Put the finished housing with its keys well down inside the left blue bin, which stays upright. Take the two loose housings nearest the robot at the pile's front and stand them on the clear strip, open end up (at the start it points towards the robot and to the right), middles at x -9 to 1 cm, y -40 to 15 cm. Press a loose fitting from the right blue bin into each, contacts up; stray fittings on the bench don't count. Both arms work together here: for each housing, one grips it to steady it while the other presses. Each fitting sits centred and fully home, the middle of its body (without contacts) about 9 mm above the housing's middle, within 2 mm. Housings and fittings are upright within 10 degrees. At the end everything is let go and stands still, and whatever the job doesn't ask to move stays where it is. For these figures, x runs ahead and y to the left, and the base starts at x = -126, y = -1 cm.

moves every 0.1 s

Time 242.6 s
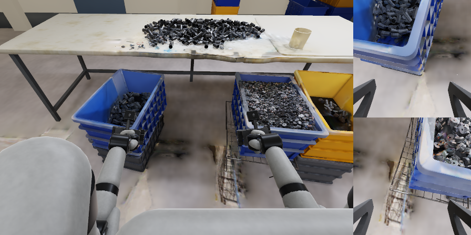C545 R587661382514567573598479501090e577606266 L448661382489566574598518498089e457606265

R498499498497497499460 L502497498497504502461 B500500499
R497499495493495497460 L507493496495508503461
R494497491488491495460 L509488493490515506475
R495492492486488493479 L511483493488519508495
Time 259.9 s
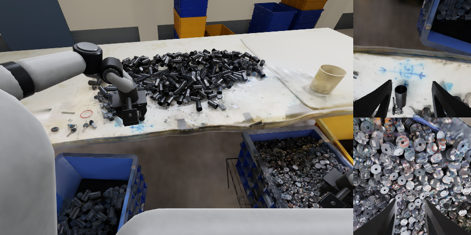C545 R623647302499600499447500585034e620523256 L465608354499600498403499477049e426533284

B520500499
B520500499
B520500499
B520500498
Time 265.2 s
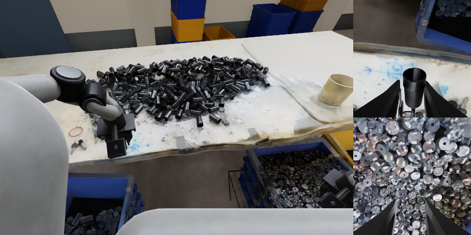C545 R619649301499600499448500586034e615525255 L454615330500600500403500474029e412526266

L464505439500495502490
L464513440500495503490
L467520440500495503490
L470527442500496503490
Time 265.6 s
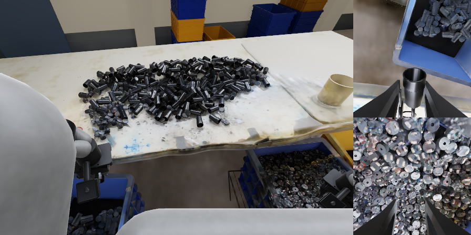C545 R619649301499600499448500586034e615525255 L441622306496600501405497470029e410516249

L471531444500497504490
L473536447500498504490
L475538447499498504490
L476539447499498504490
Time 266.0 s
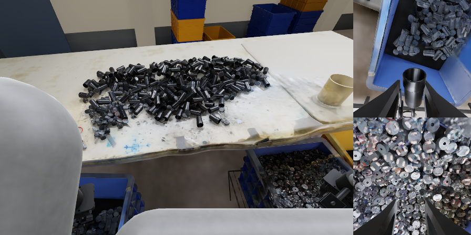C545 R619649301499600499448500586034e615525255 L431636286491600502406492468029e411514243

L475539447500498504490
L472541448500498505490
L474542448499499504490
L477549455499499503490
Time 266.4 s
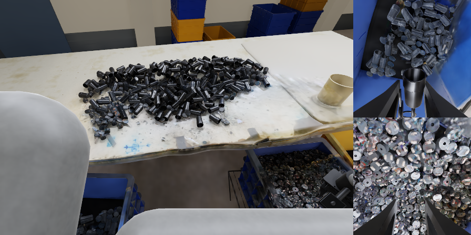C545 R619649301499600499448500586034e615525255 L419653266483599502408485465029e410521245

L483555462499499502490
L487562473
L490565481
L493569494
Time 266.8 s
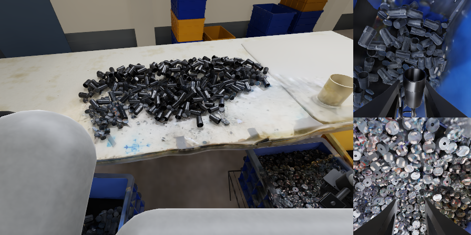C545 R619649301499600499448500586034e615525255 L411677255481598500408482465029e408542251

L496569500
L499563501
L501557497
L501546496
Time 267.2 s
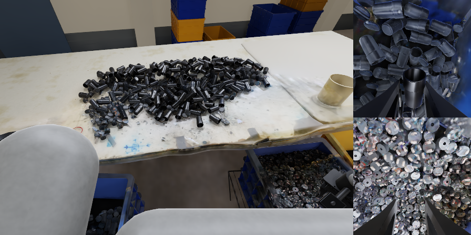C545 R619649301499600499448500586034e615525255 L407700256481598501408483465029e412564253

L501539497
L502530498
L502524499
L503516499
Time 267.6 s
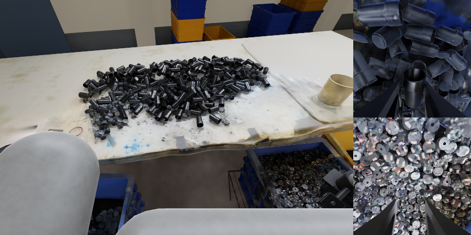C545 R619649301499600499448500586034e615525255 L406711256482598501408483465029e417576252

L503510499
L502505500
L501502500
hold
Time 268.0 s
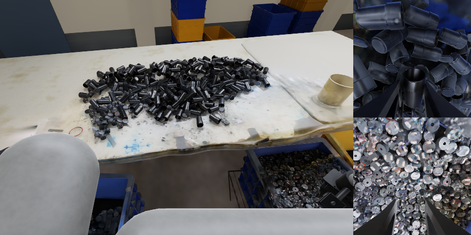C545 R619649301499600499448500586034e615525255 L406713255482598501408483465029e418578252

hold
L501501500500500501514
L501501500500500501510
L501501500500500500508
hold
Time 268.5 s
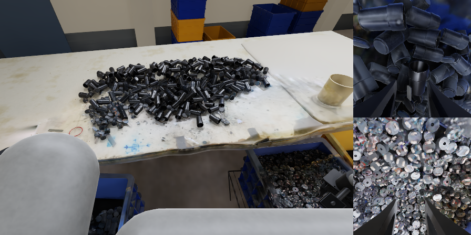C545 R619649301499600499448500586034e615525255 L407713255482598501408484465037e418578252

hold
hold
L501489500
L504478500
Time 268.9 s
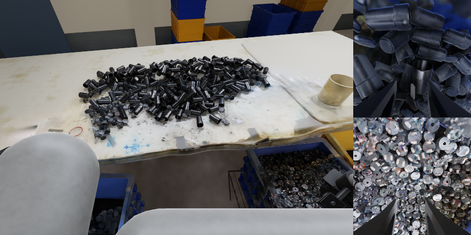C545 R619649301499600499448500586034e615525255 L409712256484599501407485465037e417575252

L504460500
L497447500
L497435501
L499430501
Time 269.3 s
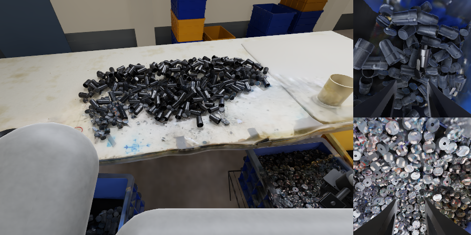C545 R619649301499600499448500586034e615525255 L414691255485599501407486466037e410556252

L501429502
L502429504
L507431510
L511433515500501502500
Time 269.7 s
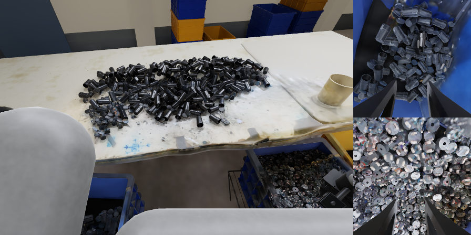C545 R619649301499600499448500586034e615525255 L419664258484599501407485465037e408531248

L517440526501502501500
L521445532501502501500
L526451538501502500500
L529455542501502500500
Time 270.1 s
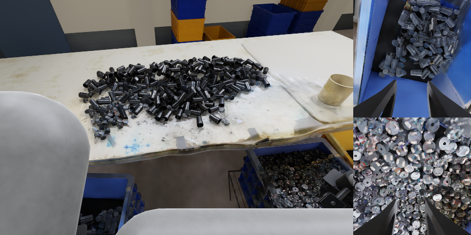C545 R619649301499600499448500586034e615525255 L430644270485599502406486469037e411515242

L528457548502502500500
L531458546501502499500
L531459545501503499500
L533459545501503499500
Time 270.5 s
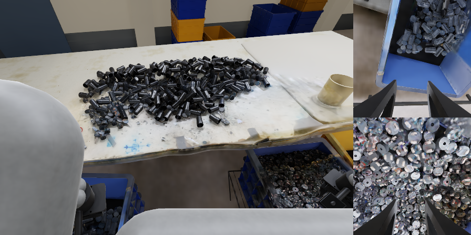C545 R619649301499600499448500586034e615525255 L441628289485599503405487471037e411512243

L538461545501504498500
L540463546501504498500
L543470546501505498500
L546474547501505498500
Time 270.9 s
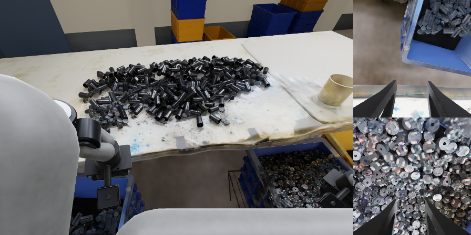C545 R619649301499600499448500586034e615525255 L456614308487599506404489476037e410517252

L549483546501505498500e508518548
L553487546501506497500e515517553
L554487549502507498500
L557489550503507497500
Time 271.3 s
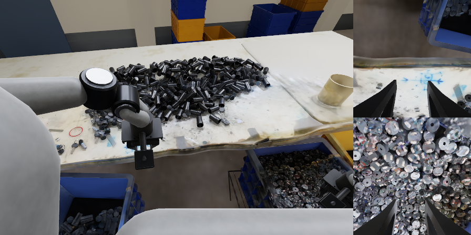C545 R619649301499600499448500586034e615525255 L476609328490599508402492482037e415527272

L555496543501506498500
L556497542500506497500
L557497542500507497500
L556497542500507497500
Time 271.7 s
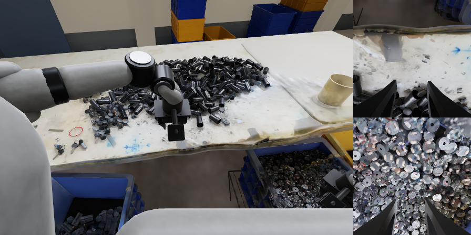C545 R619649301499600499448500586034e615526255 L496608347494599511401495489037e429538291

R497507498500497500500 L557497541500507497500
R493514497500493500500 L557497542501506498500
R488525494500489500500 L552500536501506498500e556504529
R484531492500486500500 L546502531500506498500e554499523
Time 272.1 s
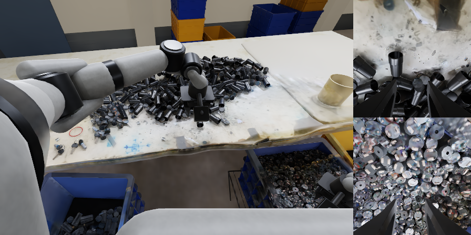C545 R616655300500600500439500579034e615529257 L515609364497599511400497495037e448544304

R486529491499488500500 L532506521501505498500
R488524492499491500500 L523513511501503498500
R493515497500494500500 L512516503
R495511497500496500500 L503515500
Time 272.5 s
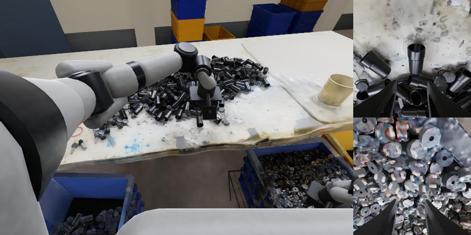C545 R612663298500600499430500571034e615535260 L521614369498599512400498498037e458546307

R499506498 L502506499
R500503498 L502501499
hold
hold
R500506499 L499504494500499500500
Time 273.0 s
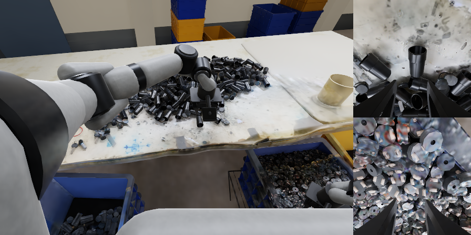C545 R612664298500600499429501570034e615536261 L522614369498599512400499498037e458547307

R500511498 L497508488
R499515497 L496515487500498500500
R499516499 L492523489
R500514502 L494522493
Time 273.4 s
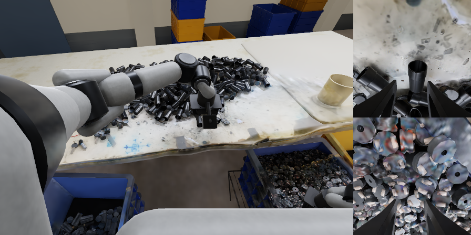C545 R612669296500600498429501570034e614540262 L522620365499599513400499497037e455549306

R499511503 L497518496
R499508502 L499512499
R500506502 L498511499
R501503502 L500506499
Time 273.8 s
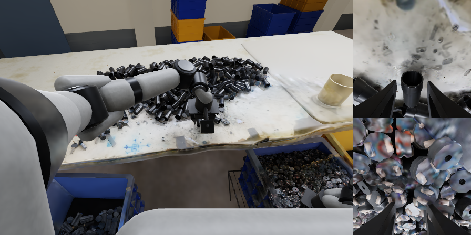C545 R611672296500600498429501570034e614542263 L520624365498599513400499496037e455551305

R501501502 L502503498
R501500502 L502501498
R501500502 L500502498
R501500502 L500502498
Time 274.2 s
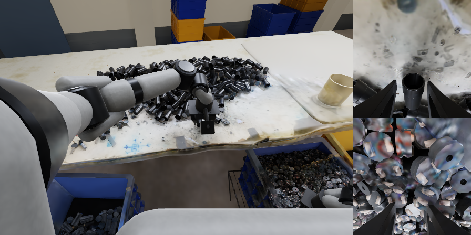C545 R612673296500600498429501570034e614543263 L521624364498599513400499496037e455551305

hold
hold
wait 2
R500500501500500500467 L500500500500500500462
R500500500500500500467 L500499500500500500462
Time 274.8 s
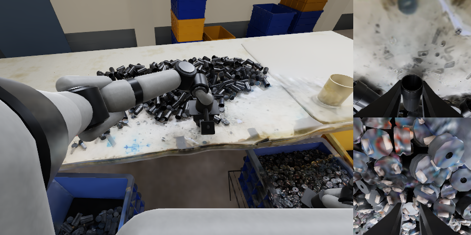C545 R612673297500600499429501570018e614543264 L521625364498599512400499496024e455551305

R500500500500500500482 L500500500500500500476
R500500499500500500484 L500500500500500500477
R500500500500500500484 L500500500500500500477
R500500500500500500484
R499491499 L501492498498495500490
R500482499 L502484496497490499490
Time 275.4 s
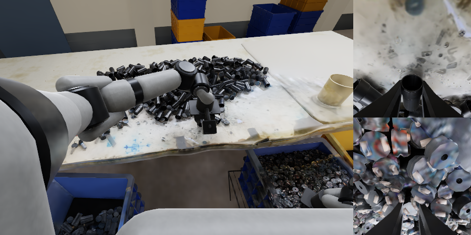C545 R611671297499600499429500570018e614541263 L522623363499599511400500492024e455551305

R501468501 L503480494493485497490
R504458501 L500480496490480496490
R498451504500497500490 L500484497487477493490
R494448507501495500490 L503486497485476490490e495494499
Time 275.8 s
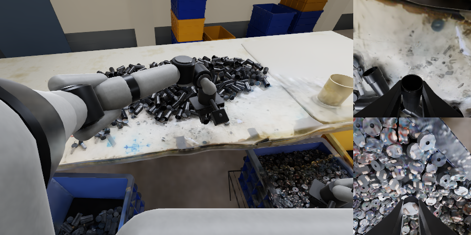C545 R610655298500600500427500568018e615530257 L525617360508600495407505464024e453551305

R486449515502490500490 L502491496483477488490e494495499
R482453519502486499490 L500493498484477489490
R477458524503483499490 L501493499484476488490
R473461527503482500490 L504492499484476487490
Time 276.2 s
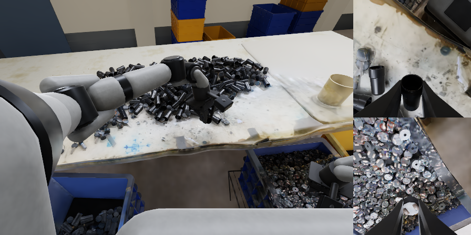C545 R602638306500600503415498553018e614520253 L526614358528593477425506434024e450551304

R471462531504481500490 L505493497485477486490
R470463530504480499490 L505493497486477486490
R467465529504479499490 L503496499488476484490e480509489
R468466530504479499490 L502497500490475483490e477512486
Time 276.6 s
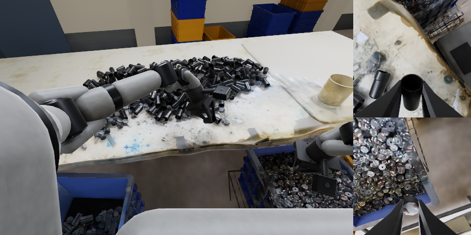C545 R591625318498600509404496528018e613517255 L530612357555579475453505412024e444556300

R467468530504480499490 L500500500494475482490
R464469530503480499490 L501502499497476481490
R461474529503480500490 L500505499499476480490
R460477530504480499490 L499506500499475480490
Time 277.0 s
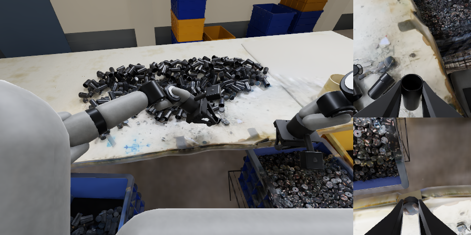C545 R576614331496599514400495501018e611518262 L532612356581559496487511401024e435566291

R459483528503482499490 L499506500500475480490
R456485528503483499490 L499505500500476480490
R455490528503483499490 L500504499500476480490
R454493526502484499490 L500504500500476480490
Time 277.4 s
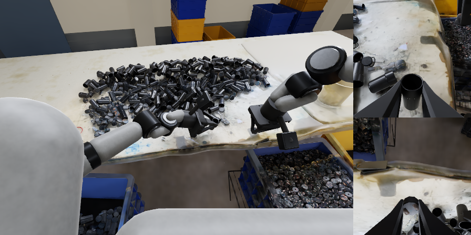C545 R559608343492598517403496478018e607522275 L533614356590535526525509404024e431578279

R454495525502484499490 L501503499501479482490
R453496525502484499490 L500504500501481484490
R452498524502485499490 L500502501501485487490
R450499523502484500490 L501501502501489489490
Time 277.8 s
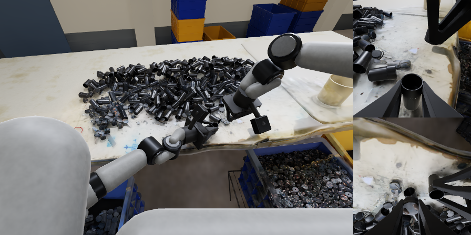C545 R542607354490597520409500458018e598529288 L533617354586518547548501412024e433588270

R457501518501486500490 L501502503501493493490
R465503513501489500490 L499506504501495496490
R481508503500493500490 L498506504501497498490
R494512496499496500490 L498505504
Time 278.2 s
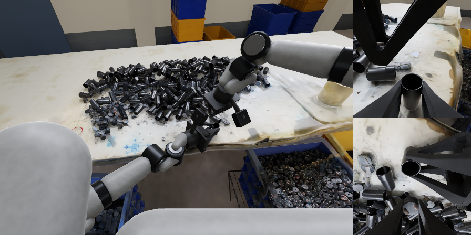C545 R530608360487597521415500447018e590534296 L534618355585512552552500415024e435592267

R502511494 L497504504
R502507494 L497504503
R502503496 L496504503
R502501498 L496504502
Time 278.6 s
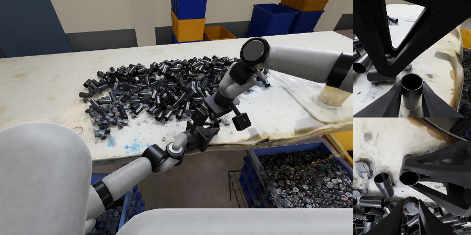C545 R530611359487597520416500446018e590536296 L535618355585511552552500415024e436592268

R501500498 L496504503
R501500498 L497504503
R501500498 L497504502
R501500498 L498503500
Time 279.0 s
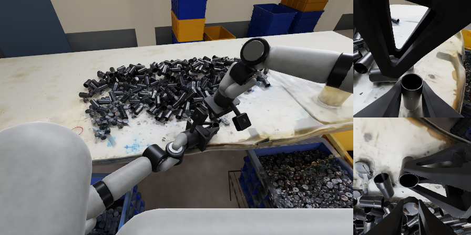C545 R530611359487597520416500446018e591536296 L534618356584511553553500415024e436592268

L498502500
L498503500
R504503495 L498502500
R508506490 L499503500
R508509491 L499502500
R506509495 L499502500
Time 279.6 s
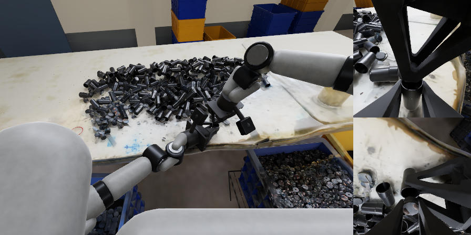C545 R533612355488597520416500446018e593536294 L534618356584511553553500415024e436592268

R502507497 L499502500
R501506497 L499502500
R502506497 L499502500
R502504497 L499502500
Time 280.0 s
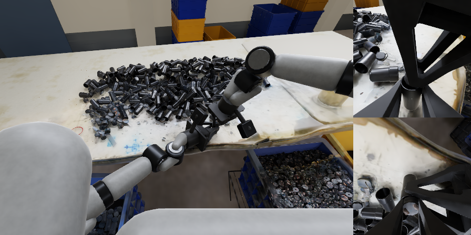C545 R534614354487597520416500446018e594537293 L534618356584511553553500415024e436592268

R501503497 L499502500
R501503497 L499502500
R502504496 L499502500
R503505495 L499502500
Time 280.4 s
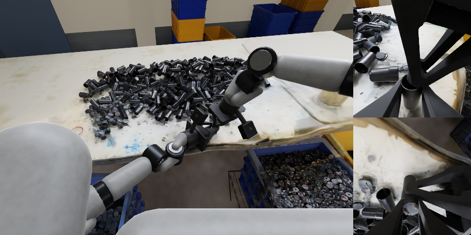C545 R534614354487597521416500446018e595536293 L534618356584511553553500415024e436592268

R502506495496500497490 L499502500
R501507495492500495490
R501507495490500494490
R500507495490500494490 L499502500
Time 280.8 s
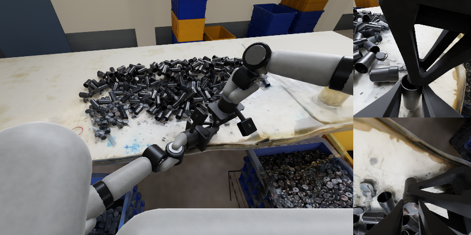C545 R534614354492599513415500447018e590536296 L534618356584511553553500415024e436592268

R500507496490499493490 L499502500
R499506496490499493490 L499502500
R499506496493499495490 L499502500
R500506496497499498490 L499502500
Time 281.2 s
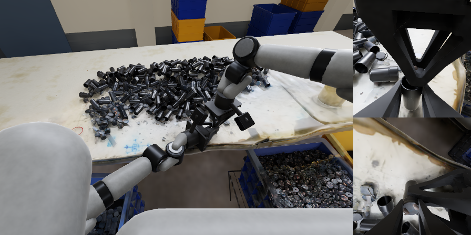C545 R534614354499600503415501447018e583535300 L534618356584511553553500415024e436592268

R500506495 L499502500
R500506495 L499502500
R500506495
R500506495 L499502500
R500506496 L499502500
R500506496 L499502500
R500498498500500501490
R499490501502500502490 L499502500
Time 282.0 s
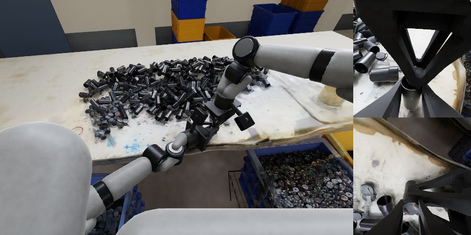C545 R534614354499600504416501446018e584535300 L534618356584511553553500415024e436592268

R496487506506500505490 L499502500
R494486510510500507490 L499502500
R495489513512501507490e516495490 L499502500
R498494509510501506490e515496490 L499502500
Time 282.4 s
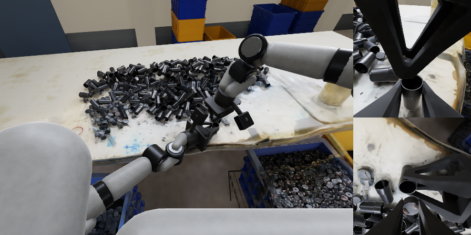C545 R531610356490598515416500445018e589534297 L534618356584511553553500415024e436592268

R501499505506501503490 L499502500
R502501502503501502490 L499502500
R501501502 L499502500
R500499502 L499502500
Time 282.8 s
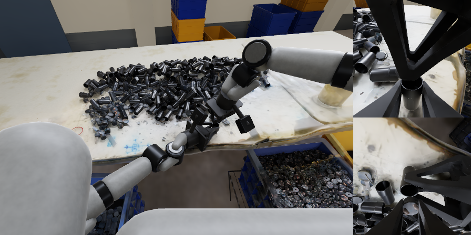C545 R532611356488598518416500446018e591534295 L534618356584511553553500415024e436592268

R499498503 L499502500
R499497504 L499502500
R499497504 L499502500
R500498503 L499502500
R500498503 L499502500
R500498502 L499502500
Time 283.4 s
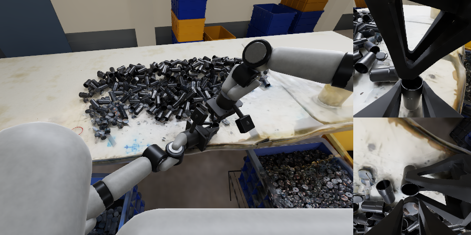C545 R532611356488597519416500446018e592535295 L534618356584511553553500415024e436592268

R499498501 L499502500
R500498501 L499502500
L499502500
L499502500
L499502500
L499502500
R501505499 L499502500
R502510498 L499502500
R501509497 L499502500
R502508496 L499502500
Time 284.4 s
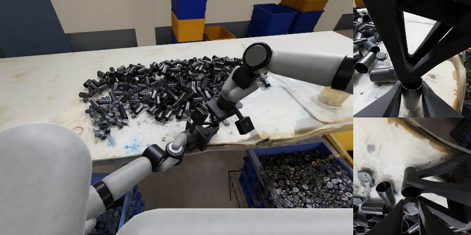C545 R532613356487597520416500446018e592535294 L534618356584511553553500415024e436592268

R502506496 L499502500
R503506495 L499502500
R503506494 L499502500
R503505495 L499502500
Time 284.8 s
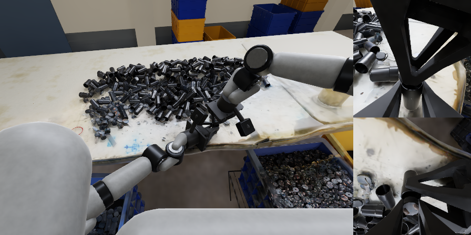C545 R533614355487597520416500446018e593536294 L534618356584511553553500415024e436592268

R503505495 L499502500
R503505495 L499502500
R503505494 L499502500
R502505495497500498490
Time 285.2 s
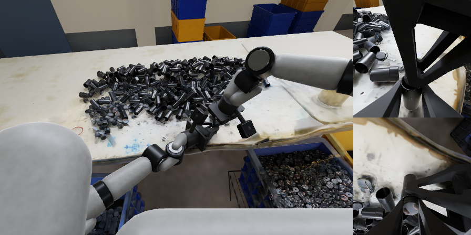C545 R533614354487597520416500446018e593536293 L534618356584511553553500415024e436592268

R502506496493500495490 L499502500
R502506496491500493490 L499502500
R502506496490499493490 L499502500
R501505496490499493490 L499502500
